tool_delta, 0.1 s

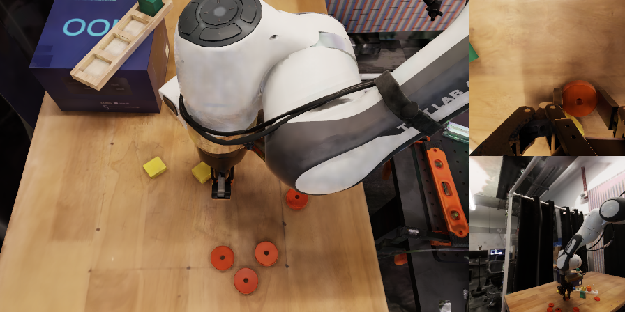R -17 540 231, 0 100 1, -1 1 -100, 36. Camera 552, 0 89 45, 100 0 0

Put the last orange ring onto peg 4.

R511504474499501499464
